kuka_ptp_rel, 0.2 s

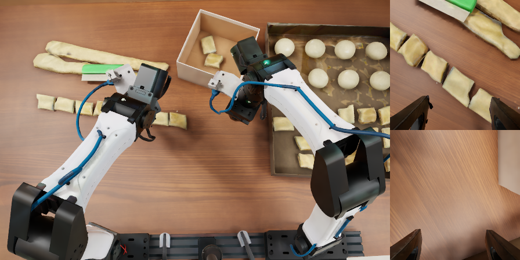R joints 22 108 83 -57 -6 -39, 346 -91 98, 6 15 -99, 87 -49 -2, 56. L joints -22 91 63 -41 -26 -43, 351 184 132, 46 27 -84, 45 -89 -4, 52. Camera 38 27 919, 29 0 -96, -2 -100 -1

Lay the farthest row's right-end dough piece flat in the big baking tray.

R: PTP_REL {A1 4.36, A2 4.55, A3 5.16, A4 -2.30, A5 1.36, A6 0.39}
R: GRIP(57.2)
L: PTP_REL {A1 1.09, A2 -2.50, A3 -3.23, A4 -1.67, A5 -3.24, A6 -6.23}
L: GRIP(52.6)
